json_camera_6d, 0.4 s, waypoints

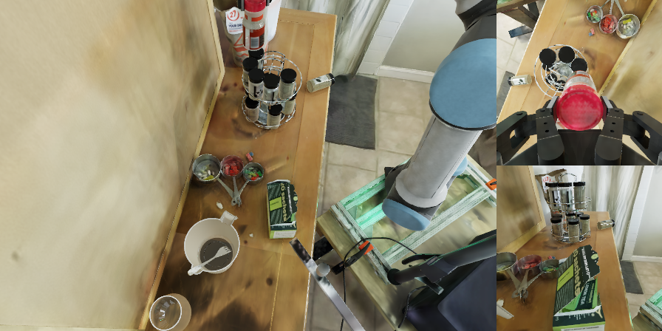R 13 -364 699, 0 46 89, -96 25 -13, 48. Camera 891, 0 -46 -89
{"arm": {"position": [0.013, -0.364, 0.699], "rotation": [0.283, 0.849, -0.446, -0.959, 0.251, -0.130], "gripper": 0.048}}

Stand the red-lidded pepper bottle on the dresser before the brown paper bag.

{"arm": {"position": [0.069, -0.440, 0.783], "rotation": [0.743, 0.595, -0.306, -0.669, 0.662, -0.338], "gripper": 0.008}}
